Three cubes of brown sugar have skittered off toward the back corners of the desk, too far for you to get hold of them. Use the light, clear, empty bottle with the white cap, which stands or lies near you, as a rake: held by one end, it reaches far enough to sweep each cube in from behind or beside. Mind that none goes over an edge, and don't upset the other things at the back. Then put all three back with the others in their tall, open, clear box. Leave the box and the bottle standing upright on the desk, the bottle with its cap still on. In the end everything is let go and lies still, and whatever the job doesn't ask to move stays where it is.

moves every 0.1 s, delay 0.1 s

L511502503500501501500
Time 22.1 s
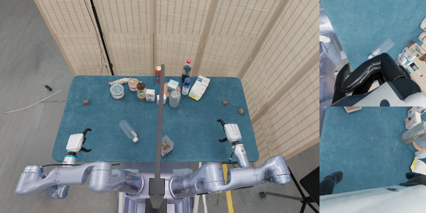C561 R596770360448579534493457590102e622697285 L405774345558574534497461592101e384698281

L521504506500502502500
L530509508500503502460
L531513509499504504460
L529513508499504503484
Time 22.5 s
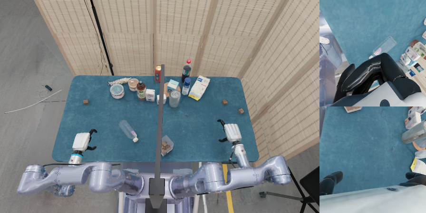C561 R596770360448579534493457590102e622697285 L413777347555577531502461592070e383701282

L528513508500505504500
L530516509499507505500
L533516509499507505500
L520509506500504503500
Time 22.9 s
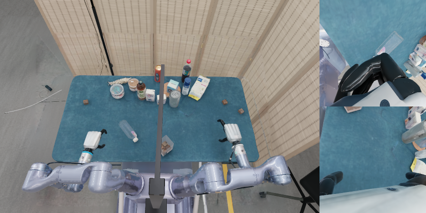C561 R596770360448579534493457590102e622697285 L425783351551582526513463592061e384707285

L521510505499505503500
L526515508499508508500
L530515508499508507500
L529515508499508508500
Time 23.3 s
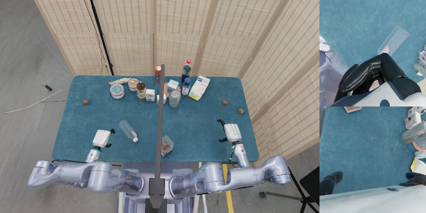C561 R596770360448579534493457590102e622697285 L433787353546586522523465591061e384712289

L530516508499510509500
L524511506499508506500
L522512506499508508500
L526515507498511511500
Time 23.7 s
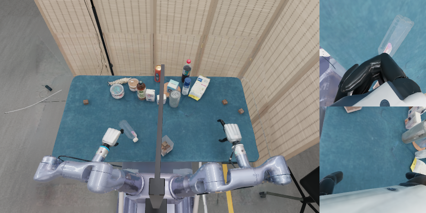C561 R596770360448579534493457590102e622697285 L445794356535593515541471587061e386717296

L529515506498513511500
L525514506498512512500
L522513505498512512500
L522511505498512511500
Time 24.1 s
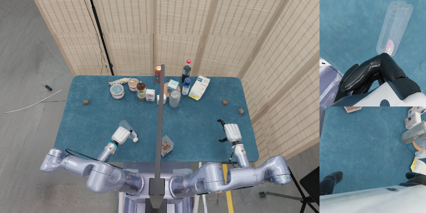C561 R596770360448579534493457590102e622697285 L454800359518598508560482578061e390719306

L519511505499511511500
L517509504499510509500
L511506502498506505500
L509505502499504504500
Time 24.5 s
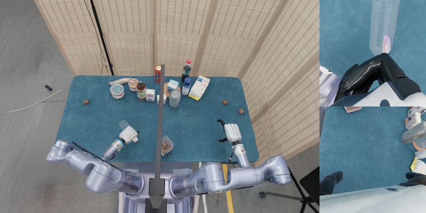C561 R596770360448579534493457590102e622697285 L461804361505600505572493569061e394719315

L508506501499504504500
L509505501499504503500
L505504502500503503500
L504504501
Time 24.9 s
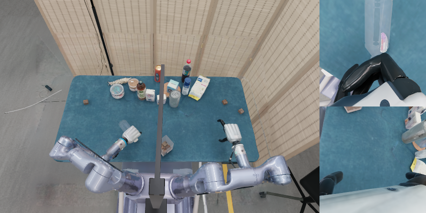C561 R596770360448579534493457590102e622697285 L464806361499600504576498564061e396719319

L504505501500501501500
L504505501500501502500
L504505501
L503503501
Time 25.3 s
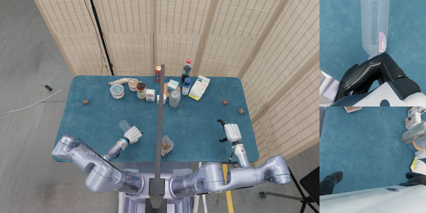C561 R596770360448579534493457590102e622697285 L465808362497600505578499563061e398720320

hold
hold
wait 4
L500506500
L500512500
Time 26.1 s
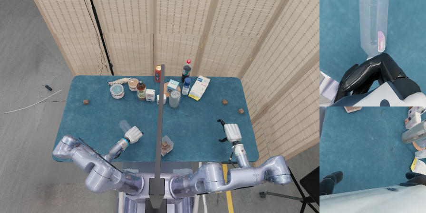C561 R596770360448579534493457590102e622697285 L466809362497600505577500563061e398722320

L500513499
L501512498
L501510499
L501506498
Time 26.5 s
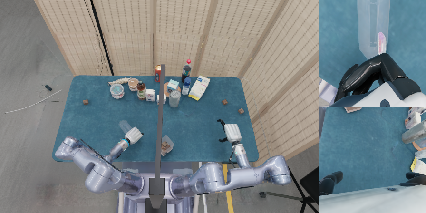C561 R596770360448579534493457590102e622697285 L466813363497600505577499563061e400725320

L500504498
L500506498
L500507499
L501507498
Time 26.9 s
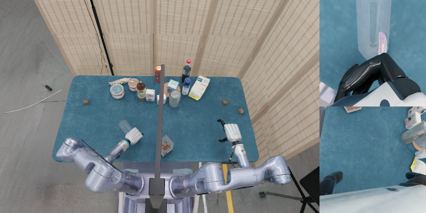C561 R596770360448579534493457590102e622697285 L466816363497600505577499563061e400726320

L500506498
L500504498499501500460
L500501499499501500460
L500500499500501500472
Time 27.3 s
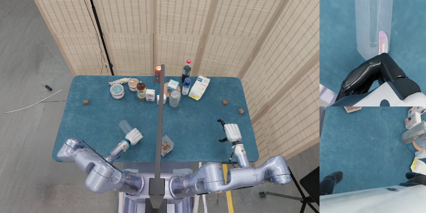C561 R596770360448579534493457590102e622697285 L466817362497600504577500563033e401728320

L500500499500500500475
L500501499500500500475
L500500500500500500475
hold
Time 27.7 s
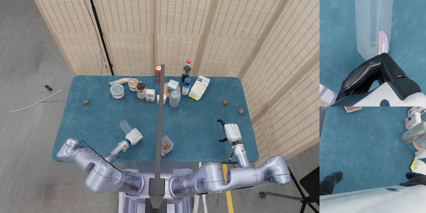C561 R596770360448579534493457590102e622697285 L466817362497600504578500563031e401727320

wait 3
L497489500500500499490
L494478501499499498490
L483471505498496494490
L474468508497494490490
L468471509497493489490
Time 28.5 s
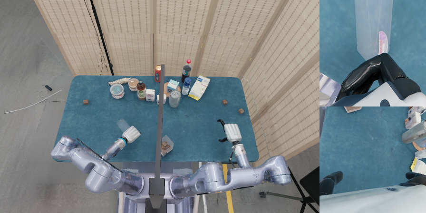C561 R596770360448579534493457590102e622697285 L462808363505600501575496566031e396718318

L470473508496492487490
L469476507496492487490
L469478508496492487490
L470480508496492487490
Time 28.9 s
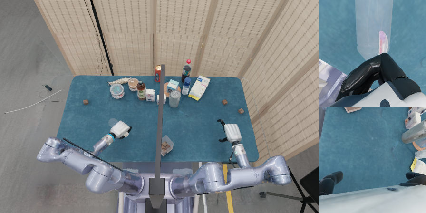C561 R596770360448579534493457590102e622697285 L451797365528596494563486576031e390706312

L470480508497492487490
L469482507497492487490
L469483507496492487490
L469484507496492487490
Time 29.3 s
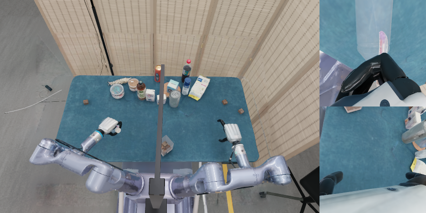C561 R596770360448579534493457590102e622697285 L439789368550586493549479585031e388699308

L468484507496492487490
L470487506496492486490
L471489506496492486490
L474491505495492486490
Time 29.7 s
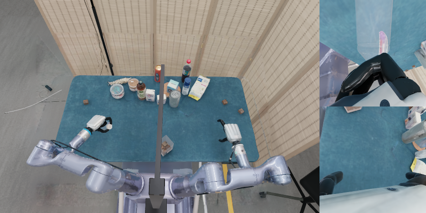C561 R596770360448579534493457590102e622697285 L427783371569572495532476592031e387698306

L475492505495492486490
L477495505495492486490
L479497504495492486490
L481497503495491485490
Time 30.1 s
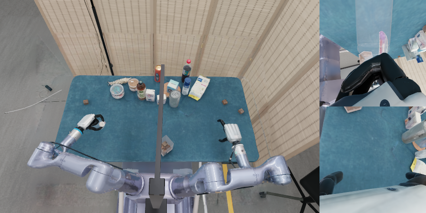C561 R596770360448579534493457590102e622697285 L416780373584555499515479597031e387701305

L481498503496491485490
L482499504496491485490
L484500504495491485490
L486501503495491485490
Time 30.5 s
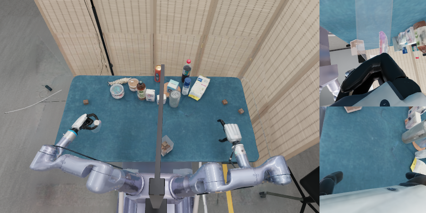C561 R596770360448579534493457590102e622697285 L409778375594534508497485599031e387707303

L486501502495491486490
L486502502495492486490
L485503503495492486490
L492504502497495492490
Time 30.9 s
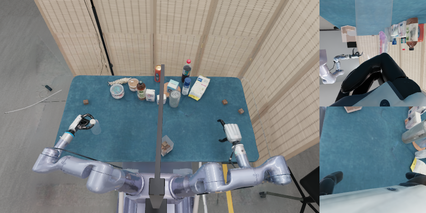C561 R596770360448579534493457590102e622697285 L403778376597513518482495598031e387711302

L495506501498497496490
L494506501499497495490
L494507501499497496490
L497504500499498497490
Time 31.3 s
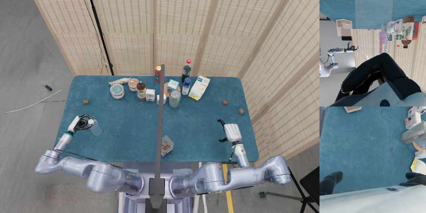C561 R596770360448579534493457590102e622697285 L400780377597505523477500597031e387715302

L498504500
L498506500
L500507500
L501506500
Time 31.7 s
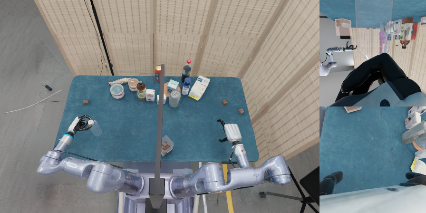C561 R596770360448579534493457590102e622697285 L399782377597504524476501597031e388718301

L500504500500500500540
L500501500500500500540
L500501499500500500528
L500501500500500500507
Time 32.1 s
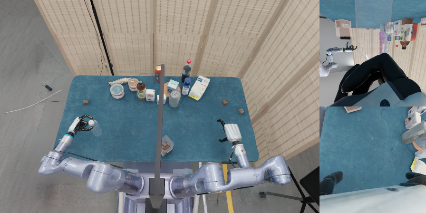C561 R596770360448579534493457590102e622697285 L399783377597504524476501597057e388720301

hold
hold
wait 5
L500500500499500504500
L499500499498500507500
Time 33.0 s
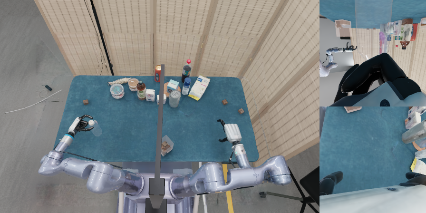C561 R596770360448579534493457590102e622697285 L399783377597504524476501597059e388720301

L497497501497500512500
L496497501496500516500
L496494502496499517500
L496495502496499517500
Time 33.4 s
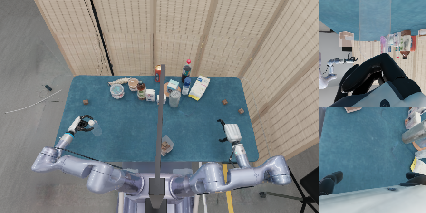C561 R596770360448579534493457590102e622697285 L399784376594526522477501597059e387707303

L497495502496499516500
L497495502496499517500
L498495502496499517500
L498495502496499517500
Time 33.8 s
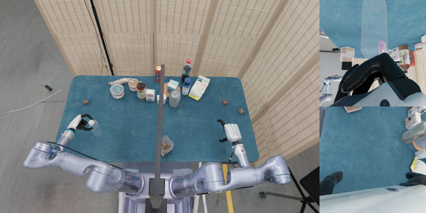C561 R596770360448579534493457590102e622697285 L399784376584551519477500597059e387694303

L499496502496499516500
L500495502496498516500
L501496502496498516500
L502496502496498515500
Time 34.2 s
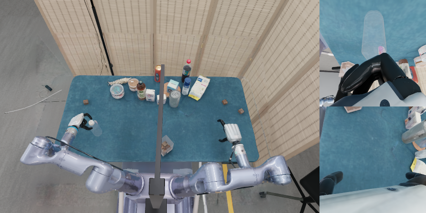C561 R596770360448579534493457590102e622697285 L399783376567573515477500597059e390684305

L501498502496499516500
L502498502497499516500
L502498502497498516500
L502499502496498516500
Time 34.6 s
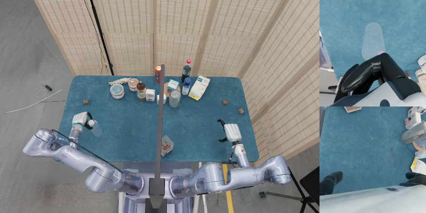C561 R596770360448579534493457590102e622697285 L399783376545589510478500597059e395679312

L503500502496499516500
L504501501497499516500
L503501501497499516500
L503502500496499516500
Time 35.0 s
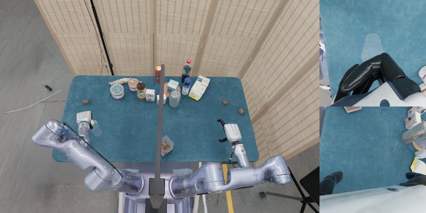C561 R596770360448579534493457590102e622697285 L399783377524597506477500597059e400679320

L502501500498499509500
L503501499
L499500499
hold
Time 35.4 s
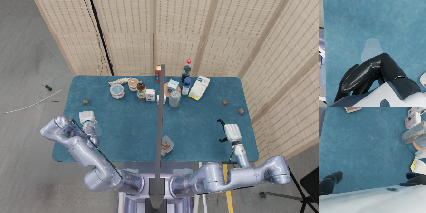C561 R596770360448579534493457590102e622697285 L400783377510599503476499597059e404682327

hold
L498500499
L497500499
L497500500500500500460
L498499500500500500460
L499499500500500500464
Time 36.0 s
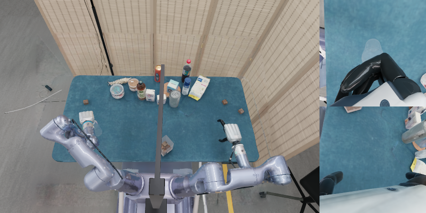C561 R596770360448579534493457590102e622697285 L399783377510599503476500597036e404682327

L499499500500500500475
L500500500500500500475
L500500500500500500475
L499488501501499499490
L497477502503498499490
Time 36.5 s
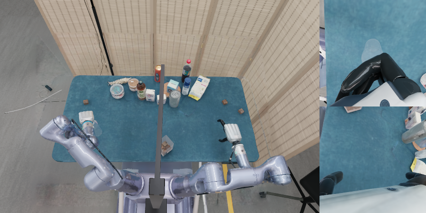C561 R596770360448579534493457590102e622697285 L399783377511599503476500597031e404681326

L488477510509495496490
L480484514513492493490
L475494514513491493490
L477501514514491492490
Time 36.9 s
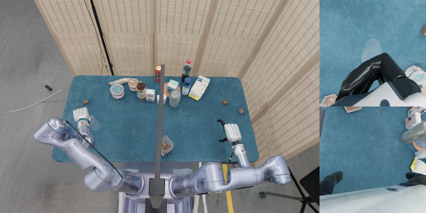C561 R596770360448579534493457590102e622697285 L395776380517598515469491595031e402678322

L481507512513491491490
L482508511513491491490
L482509511513491491490
L482510511513491490490
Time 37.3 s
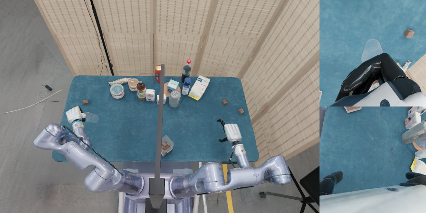C561 R596770360448579534493457590102e622697285 L385777386526588540452476585031e396689320

L483511511512492490490
L483511511512492490490
L483511511512492488490
L484513510511492488490
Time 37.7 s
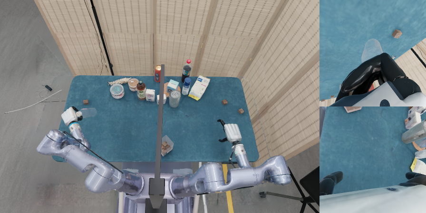C561 R596770360448579534493457590102e622697285 L378780391533573559438470572031e393700318

L484513510510491488490
L486512510510491487490
L485512509509491487490
L486512509509491487490
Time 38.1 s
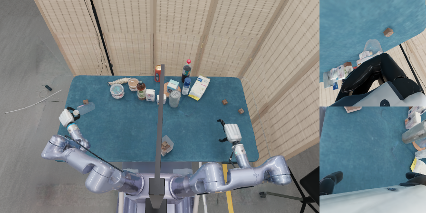C561 R596770360448579534493457590102e622697285 L371785396537556574424472558031e392710316

L487511509509491486490
L488512508508491485490
L488511507507491485490
L488511507506491485490
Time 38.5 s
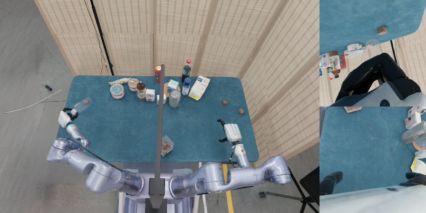C561 R596770360448579534493457590102e622697285 L365789400536538586412482544031e393717315

L489510507506490485490
L490509507505489485490
L491509507504489485490
L492507508504489484490
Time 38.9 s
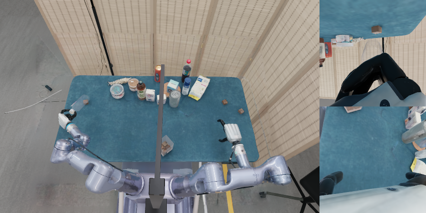C561 R596770360448579534493457590102e622697285 L360792402529523593405499530031e395721315

L492507507503489484490
L493506507502488485490
L494506506501487485490
L495506506500487485490
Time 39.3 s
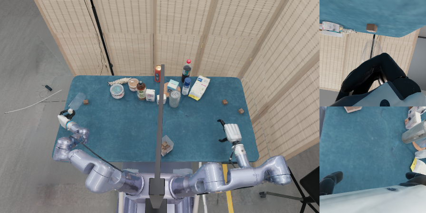C561 R596770360448579534493457590102e622697285 L356795405516515597403519513031e396720318

L495504506499488487490
L494502506500489490490
L496502505500491492490
L500503503500495495490
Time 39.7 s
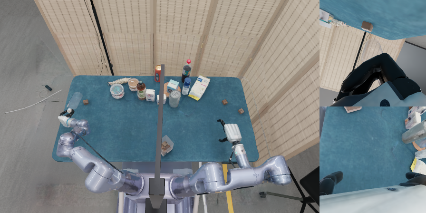C561 R596770360448579534493457590102e622697285 L354797406504515599406534499031e398719322

L500503503500497496490
L498504503499497497490
L498504503500496497490
L500505504500497497490
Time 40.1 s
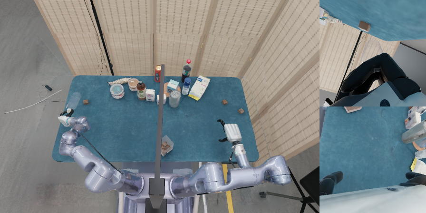C561 R596770360448579534493457590102e622697285 L353798407499516599408538492031e400720324

L501503502
hold
hold
hold
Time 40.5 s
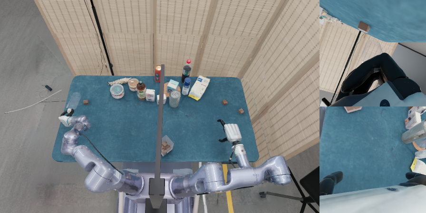C561 R596770360448579534493457590102e622697285 L353800408497517599409541490031e402721325

hold
L501508502
L503516503
L506518502
L505515502
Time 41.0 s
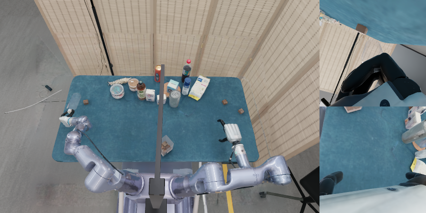C561 R596770360448579534493457590102e622697285 L353803408496516599409541490031e404724326

L508509501500500499490
L516505501500499497490
L516502503500507500490
L509499503501513504490
